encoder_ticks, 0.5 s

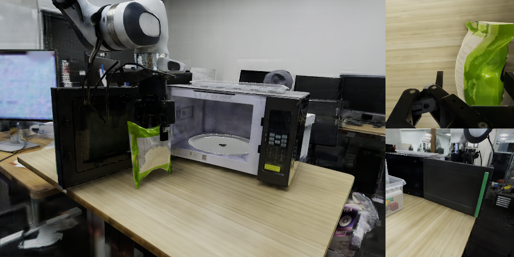R joints 114 -25 -121 -115 -32 124 18, 576 -130 126, -2 -10 -99, 11 99 -10, 78. Camera 105 -600 311, 79 57 -23, 60 -80 5
3351,1758,671,744,1679,3463,2254,78

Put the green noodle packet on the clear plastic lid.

3365,1746,653,738,1663,3479,2264,78
